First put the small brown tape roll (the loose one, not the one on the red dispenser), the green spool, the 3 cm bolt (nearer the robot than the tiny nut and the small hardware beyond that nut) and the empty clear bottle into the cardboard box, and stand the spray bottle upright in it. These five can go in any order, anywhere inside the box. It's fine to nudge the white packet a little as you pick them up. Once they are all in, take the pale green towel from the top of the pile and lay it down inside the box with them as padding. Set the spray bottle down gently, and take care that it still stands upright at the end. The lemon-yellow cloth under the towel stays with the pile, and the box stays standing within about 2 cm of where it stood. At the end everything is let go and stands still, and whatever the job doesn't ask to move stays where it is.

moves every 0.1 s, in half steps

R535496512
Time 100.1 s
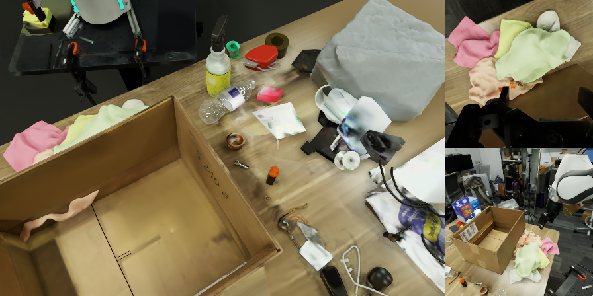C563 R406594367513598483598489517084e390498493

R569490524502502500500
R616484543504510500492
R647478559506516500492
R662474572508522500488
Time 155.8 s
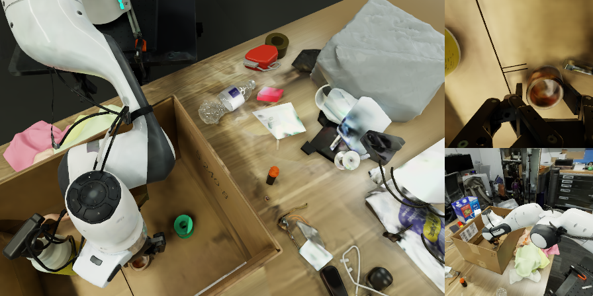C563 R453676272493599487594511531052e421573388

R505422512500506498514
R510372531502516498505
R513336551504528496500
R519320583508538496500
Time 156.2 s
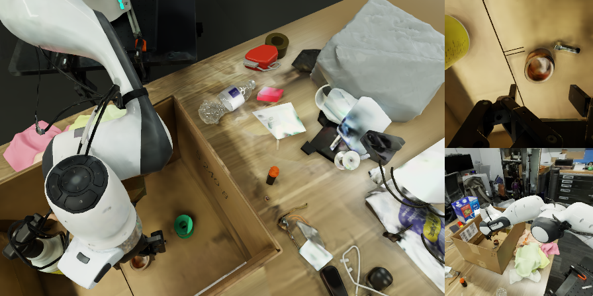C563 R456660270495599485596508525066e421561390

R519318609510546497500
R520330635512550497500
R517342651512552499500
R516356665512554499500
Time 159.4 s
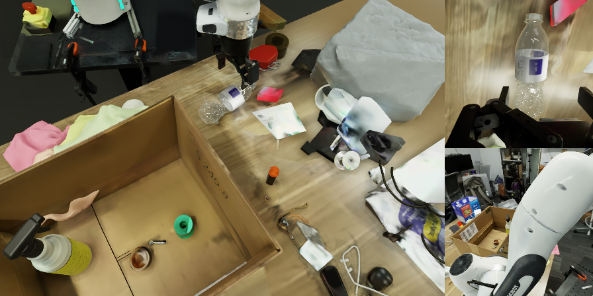C563 R507651386497600500568502426084e434509434

R496498506
R494500506
R494500506
R494500504
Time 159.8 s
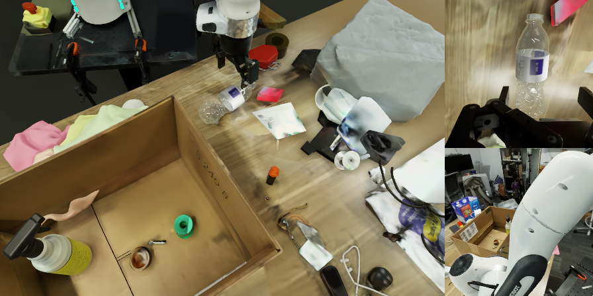C563 R507651386497600500568502426084e434509434

R496500502
hold
hold
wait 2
R502544504
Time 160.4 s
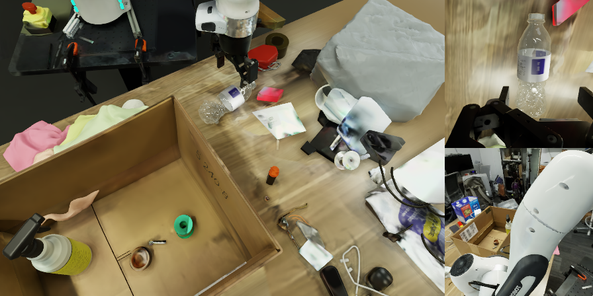C563 R506651387497600500568503426084e434510434

R502588508
R502628506
R504656502
R506648496
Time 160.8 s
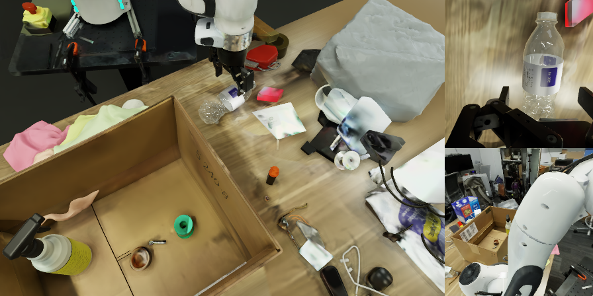C563 R505665389497600501568503427084e439515430

R509630490
R515586485
R517550483
R517524483
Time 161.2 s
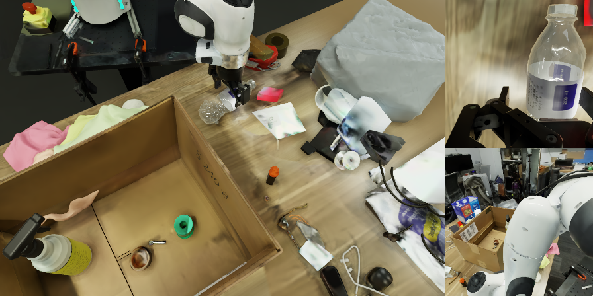C563 R504677390497600502568504427084e444522426

R515512485
R513510487
R511512489
R509512490498500502460
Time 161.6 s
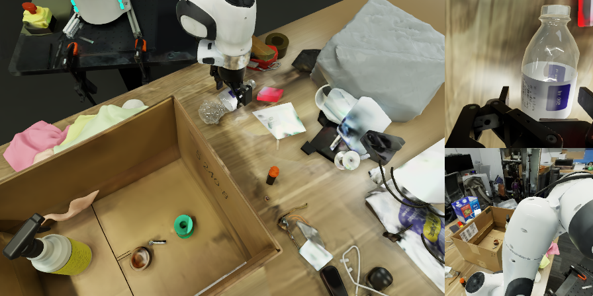C563 R506677389497600501568503426084e445522426

R506512492500500502460
R502510496500500502460
R500506498500500502460
R498502500500500500460
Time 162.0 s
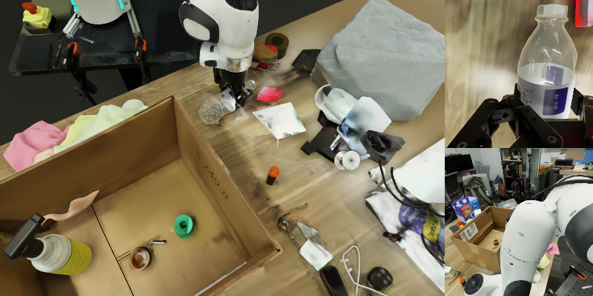C563 R507678388497600500568502426056e447524425

R496500502500500500460
R496500502502500500460
R496500502502500500460
R496500502
R496500502
R496500502
R496500502
R496500502
R496500502
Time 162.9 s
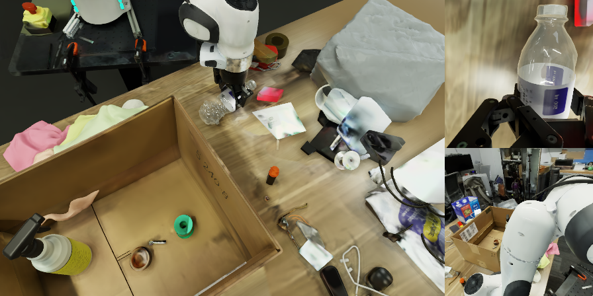C563 R507678387497600500568502426056e447524425

R496500504
R498500504
R498500504
R498500504
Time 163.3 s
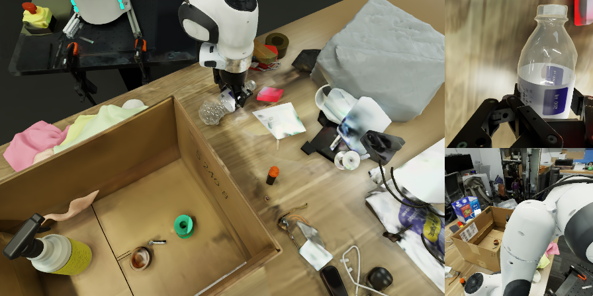C563 R506678387497600501567503426056e446524425

R498500504
R498500504
R498500504
R500460504
R500420504
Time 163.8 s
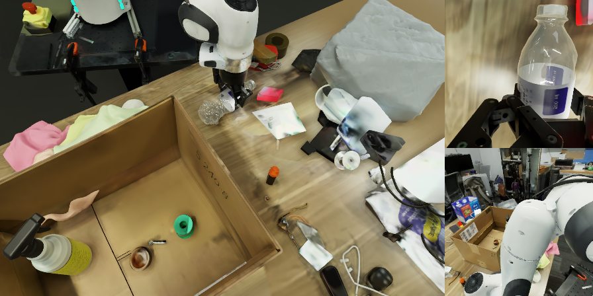C563 R506678388496600501568503426056e446524425

R494368502
R492320498
R472294494498502498490
R452286495500504498490
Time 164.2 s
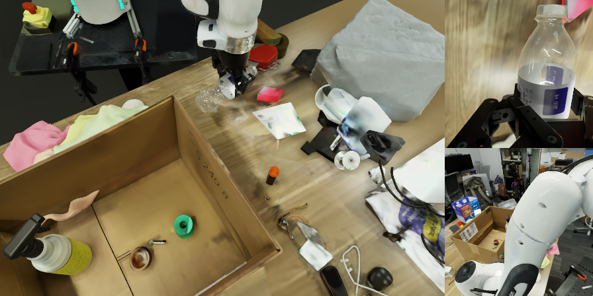C563 R505658386494600502568505427056e436513432

R426296492
R411310487502506498490
R396328472502506498490
R388342459502506496490
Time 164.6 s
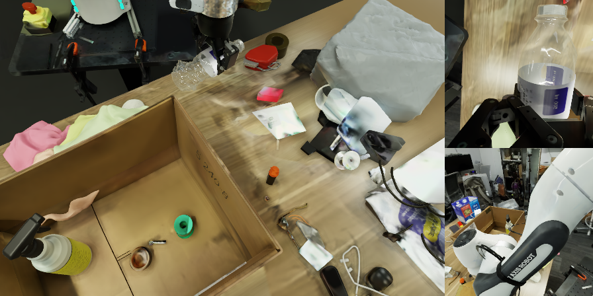C563 R492632383492600504566508425056e420501442

R385358439502508496490
R386370423502508496490
R396384402504508496490
R405394386504510496490
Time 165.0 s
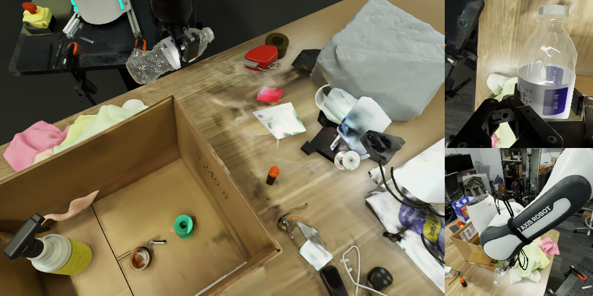C563 R473614371491599507563511423056e409496448

R424406365504510498490
R437416348506510498490
R454430333506510500490
R467446318506510500490
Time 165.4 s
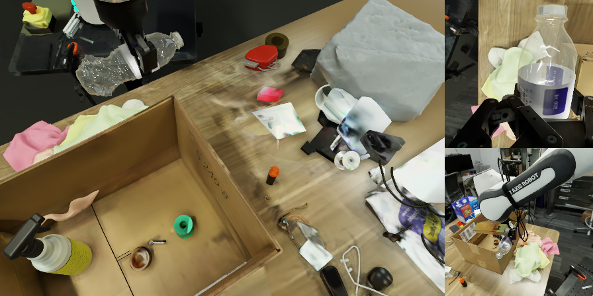C563 R459602352490599510559514421056e408498443

R482466305508512502490
R494478295508512502490
R507500290508512504490
R517516289508512504490
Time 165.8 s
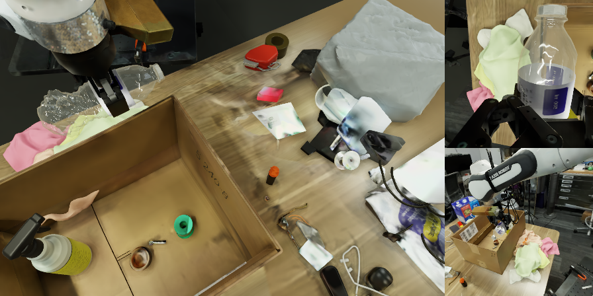C563 R453598330489598515555518418056e414505428

R524520339506508504490
R527556353504508504490
R528584363504510504490
R525622389502508504490
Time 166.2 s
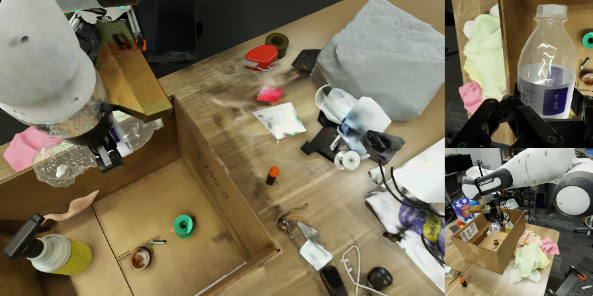C563 R453608309487597521550525417056e421524407

R519654413500508504490
R515674443498506504490
R516678461496506502490
R516672471492506500490
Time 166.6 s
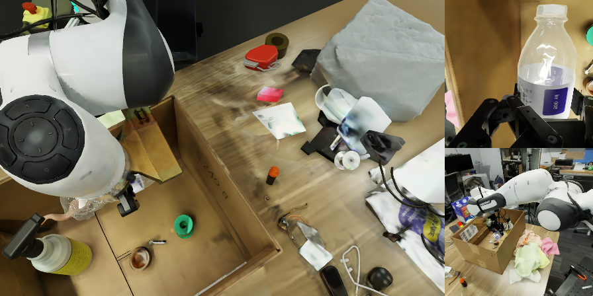C563 R453632304485596525548529417056e424539398

R515668477492506500490
R513668479490506499490
R513670483490506499490
R513650481490506499490
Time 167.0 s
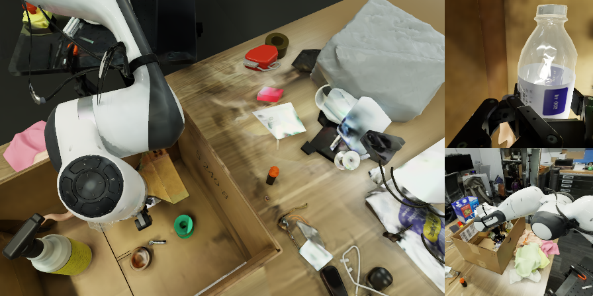C563 R452659304485596525548529417056e426551393

R515632481490506499490
R517578477490506499490
R522534471490506499490
R524502469490506499490
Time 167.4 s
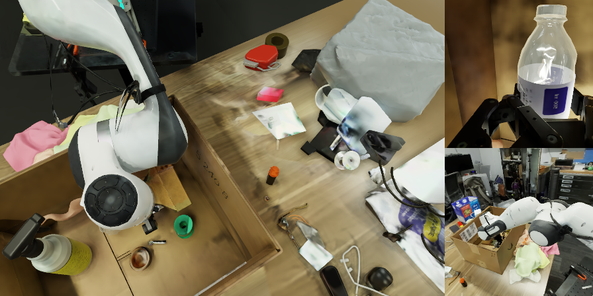C563 R451676305485595526548530417056e427560391

R522496469490506499490
R520500475492506500490
R517500479492506500490
R515500483492504500490
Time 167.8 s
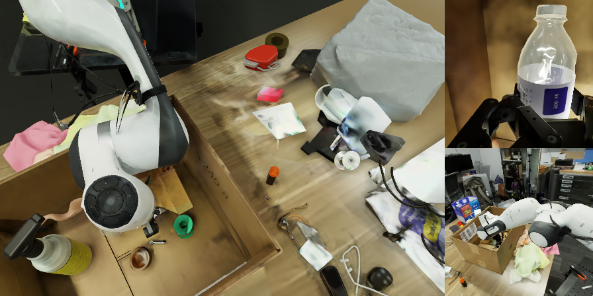C563 R453675303486596524547528416056e427562391

R511500487494504502490
R506500492
R504500496
hold
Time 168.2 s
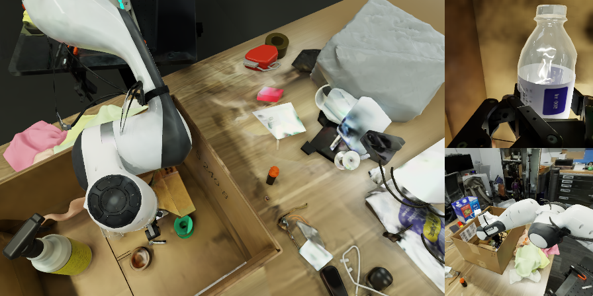C563 R454675301487597522545526415056e427563391

hold
hold
hold
hold
